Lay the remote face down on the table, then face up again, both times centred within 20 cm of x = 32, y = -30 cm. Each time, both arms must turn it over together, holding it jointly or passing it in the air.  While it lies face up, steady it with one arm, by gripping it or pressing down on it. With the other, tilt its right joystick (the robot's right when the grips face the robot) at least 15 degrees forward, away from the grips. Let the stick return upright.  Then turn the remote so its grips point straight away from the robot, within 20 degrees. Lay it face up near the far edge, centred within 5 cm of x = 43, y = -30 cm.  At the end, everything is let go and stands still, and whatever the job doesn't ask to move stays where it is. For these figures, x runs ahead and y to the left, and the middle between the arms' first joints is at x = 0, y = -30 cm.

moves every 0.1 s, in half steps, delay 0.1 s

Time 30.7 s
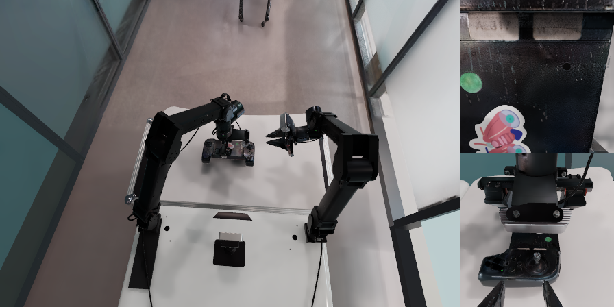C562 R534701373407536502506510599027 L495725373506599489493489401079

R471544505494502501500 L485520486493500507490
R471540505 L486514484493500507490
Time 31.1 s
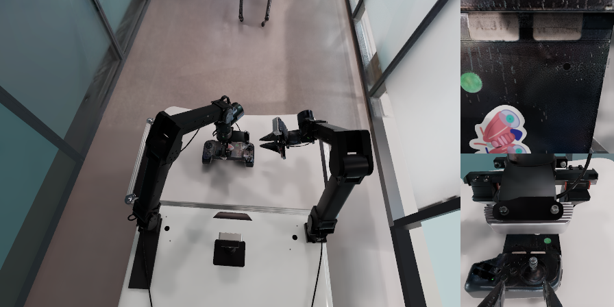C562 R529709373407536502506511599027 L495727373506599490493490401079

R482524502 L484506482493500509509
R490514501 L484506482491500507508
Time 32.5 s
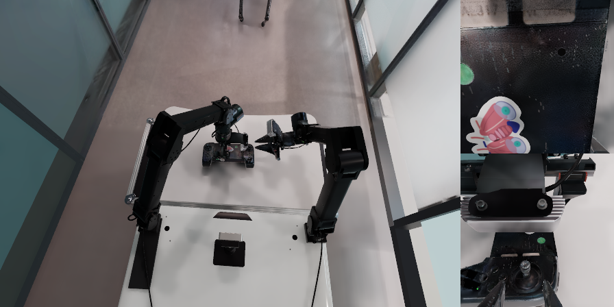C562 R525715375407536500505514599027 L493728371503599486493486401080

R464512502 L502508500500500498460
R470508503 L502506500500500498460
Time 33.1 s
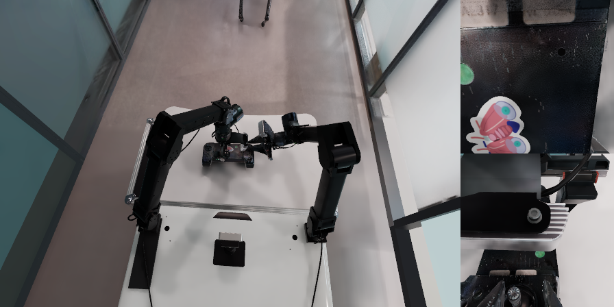C562 R518718376406535497502514599027 L493728371503599486493487401080

R502502520 L502506500
R503500514 L500506500
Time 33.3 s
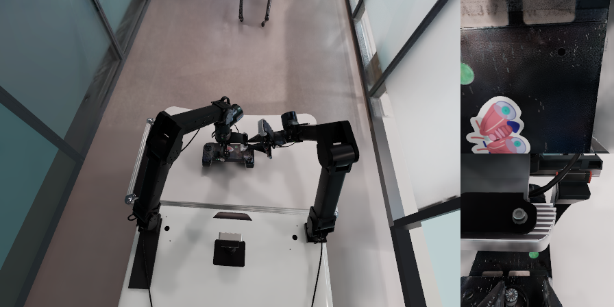C562 R518718377406535497502515599027 L493728371503599486494487401080

R503498508 L500506500
R501498506 L502506500
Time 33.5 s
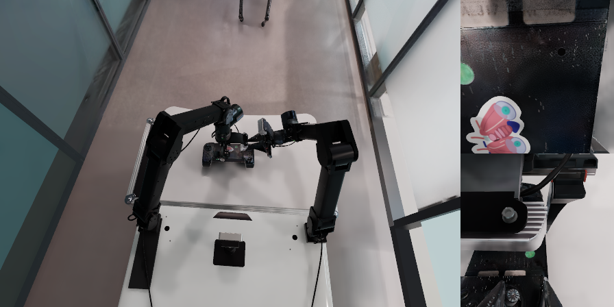C562 R518718378406535497502516599027 L493728371503599486494487401080

R501498506 L502506500
R501498508 L500506500
R501498508 L500506500
R501498506 L502506500
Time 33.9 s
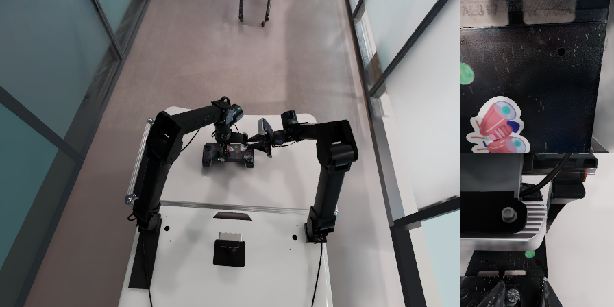C562 R518718378406535497502515599027 L493728371503599486494487401080

R502498504 L502506500
R502498504 L502506500
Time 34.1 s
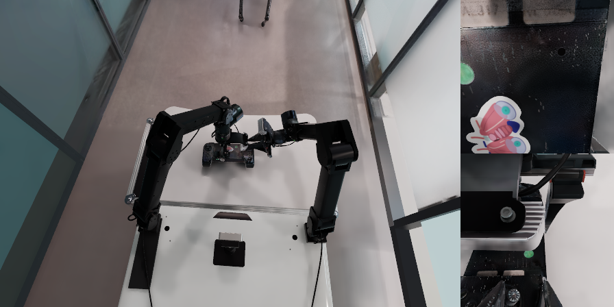C562 R518718378406535497502515599027 L493728371503599486494487401080

L502506500
L502506500
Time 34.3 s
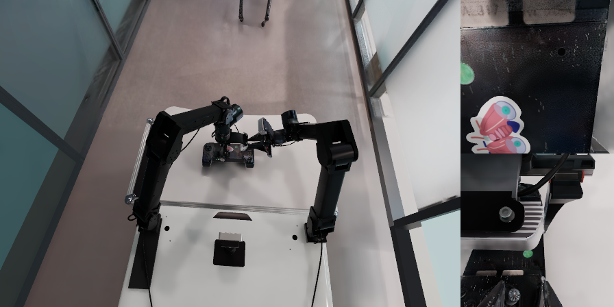C562 R518718379406535497502515599027 L493728371503599486494487401080

L500506500
L502506500
R499500492 L502506500
R500498482 L500506500
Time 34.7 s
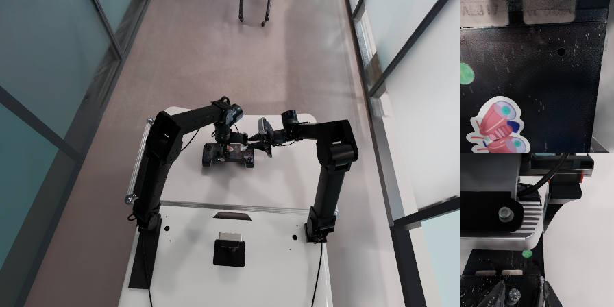C562 R518718379406535497502514599027 L493728371503599486494487401080

R498498476 L502506500
R498498478 L502506500
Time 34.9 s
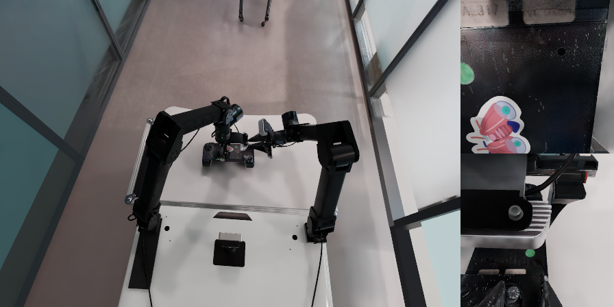C562 R518718377406535498502513599027 L493728371503599486494487401080

R526488487 L502504500
R555478492 L500506500
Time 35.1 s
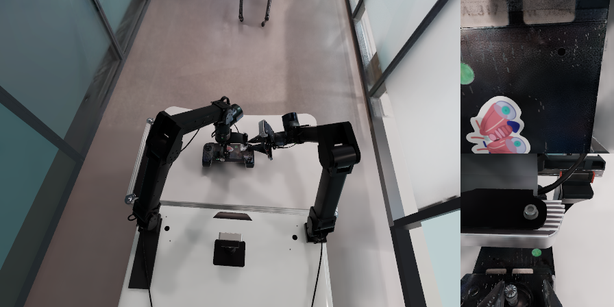C562 R519718376406535498503513599027 L493728371503599486494487401080

R582466488496504500500 L504484504500490500490
R587458479496506502500 L505464507500480500490
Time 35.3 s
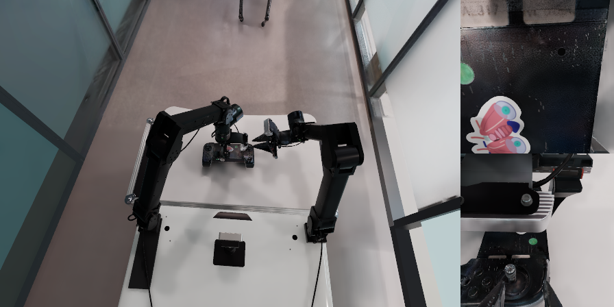C562 R526715377407536500505512599027 L493728371503599486494486401080

R583448470496516504540 L509458509502450500490
R582444464495526506540 L515458512502424498490
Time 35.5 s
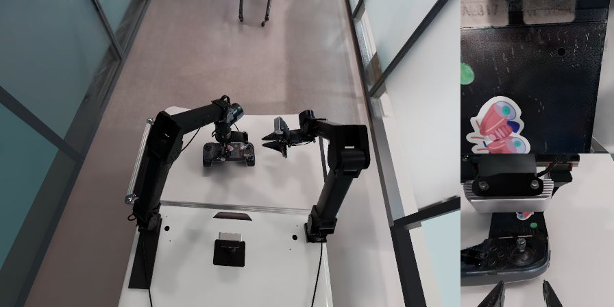C562 R535712376407537504509512599033 L493726371503599486503486401080

R568444463495532506540 L521464514504406496490
R556450464495534506528 L527466515505398494490
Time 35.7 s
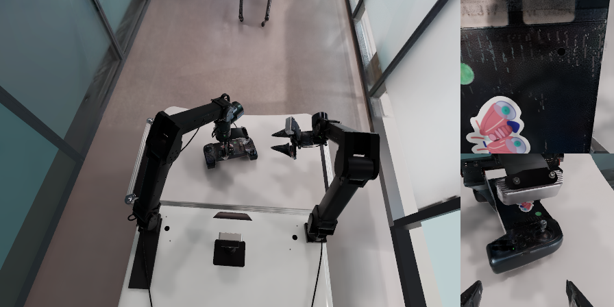C562 R543706374408537514519511598065 L494725372504599487527486405080

R537462472495528506515 L530470519505396494490
R524474480493522505505 L532474519505396494490
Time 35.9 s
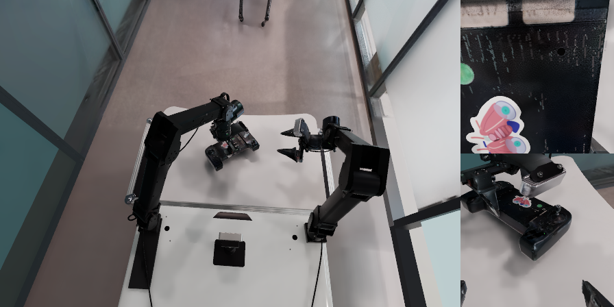C562 R549702371410537524529510595084 L495723372507599490556488418080

R507486487493512507500 L534476522507394495490
R499494492493504505500 L537474528509394495490
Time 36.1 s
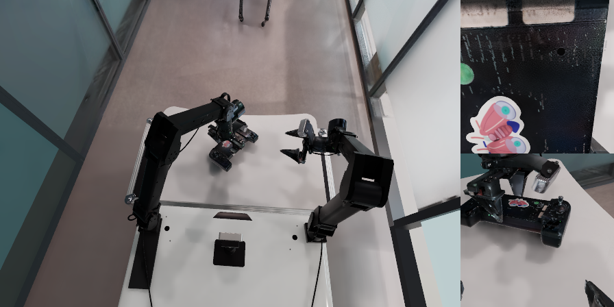C562 R551700370412537530536510593086 L497723373508599493579489440080

R495500493495500506500 L537476534509394495490
R495500491496498504500 L534478538509394495490
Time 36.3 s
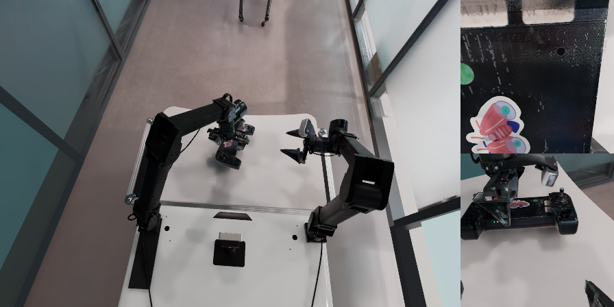C562 R551699370412536531537511592086 L500722374510599497594490468080

R495498491496498504500 L532486541508394497490
R495498491493500505500 L530486543508394499490
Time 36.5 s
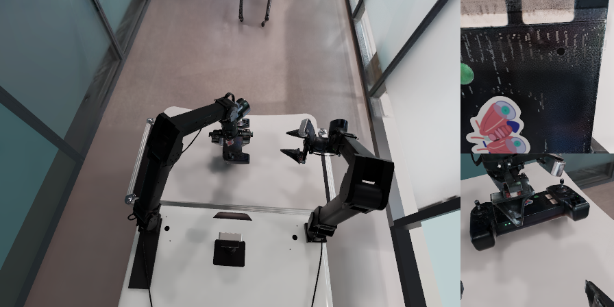C562 R551699370412536531537511592086 L503722376510599500599490492080

R496498496 L529486547510394499490
R496498496 L525486549508392499490
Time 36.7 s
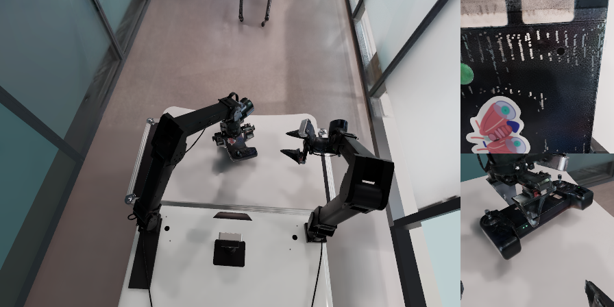C562 R551699369412536530537513592086 L506722380508600505595491531080

L521488550508392499490
L517490552508394499490
